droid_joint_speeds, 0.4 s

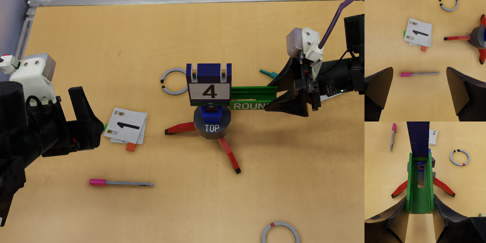R joints 11 108 80 -26 -72 -53, 381 -72 164, -2 97 -26, 100 2 -1, 34. L joints -3 60 59 -40 5 -12, 297 268 211, 74 -13 -66, 2 -98 22, 83. Camera 2 -2 854, 43 12 -90, 6 -99 -10

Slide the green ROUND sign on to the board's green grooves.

[0.04, -0.06, -0.10, 0.17, 0.03, 0.13, 0.76, 0.00, 0.00, 0.00, 0.00, 0.00, 0.00, 0.00]
